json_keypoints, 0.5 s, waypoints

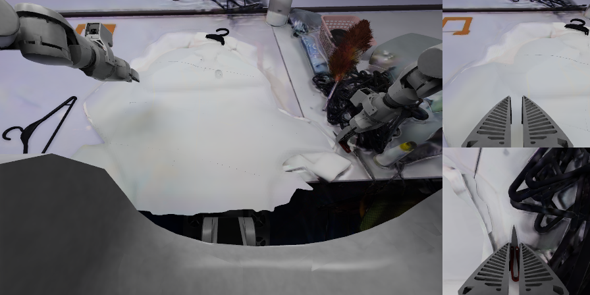R 302 -476 18, 9 3 -100, 26 -96 0, 17. L 435 353 213, 62 2 -78, 2 -100 0, 21. Base. Head 0 60. Camera -111 26 653, 50 1 -87, 0 -100 -1
{"right": {"points": [290.9, -479.4, 137.2, 296.7, -458.1, 17.8, 306.5, -493.6, 17.6]}, "left": {"points": [360.0, 351.5, 307.1, 435.1, 332.6, 213.1, 434.3, 374.0, 213.3]}, "base": [0.0, 0.0, 0.000], "head": [0.000, 1.044]}

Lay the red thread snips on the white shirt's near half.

{"right": {"points": [290.8, -470.9, 142.3, 296.6, -452.3, 22.9, 304.8, -482.1, 22.7]}, "left": {"points": [359.9, 351.5, 307.1, 435.0, 332.2, 213.1, 434.3, 374.4, 213.3]}, "head": [0.000, 1.041]}
